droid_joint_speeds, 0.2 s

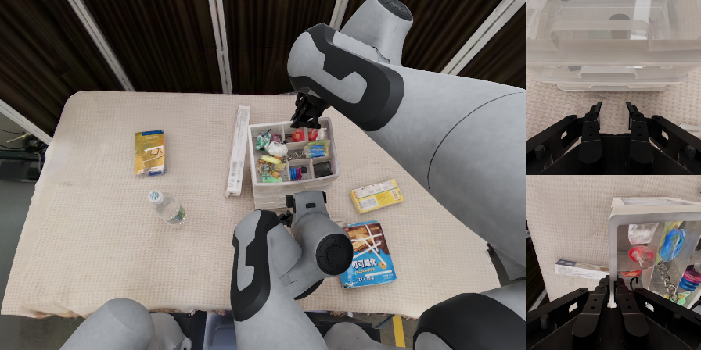R joints 10 5 0 -121 25 125 31, 541 -85 239, -4 34 -94, -99 -16 -2, 5. L joints 58 -34 -118 -146 -19 169 -103, 344 -105 66, 43 10 -90, 18 -98 -2, 31. Camera 146 -14 849, 37 1 -93, 5 -100 1

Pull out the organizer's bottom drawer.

[0.00, 0.00, 0.00, 0.00, 0.00, 0.00, 0.00, 1.00, 0.28, -0.06, -0.27, 0.01, -0.01, 0.16, -0.02, 0.64]
